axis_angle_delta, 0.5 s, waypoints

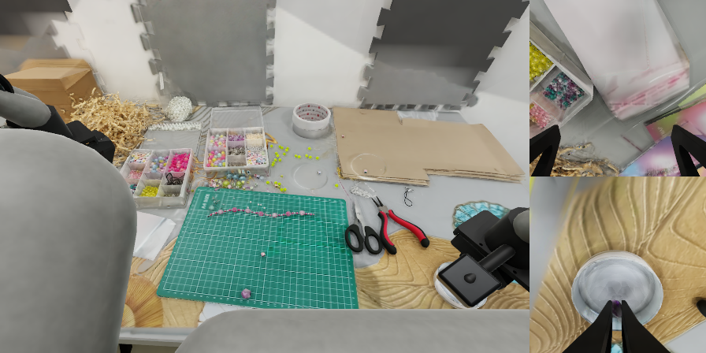R 227 -243 23, 0 1 -100, 88 47 0, 7. L 366 372 74, -1 0 -100, -76 65 1, 89. Base. Camera 66 61 404, 70 0 -72, 0 -100 1

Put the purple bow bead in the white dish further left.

right position: 0.0 -0.2 -0.3; rotation: -0.45 -0.65 -0.61 0.5; gripper: 0.0
left position: 0.1 0.0 0.0; rotation: 0.04 -1.00 0.00 0.2
base: 0.0 0.0 0.0
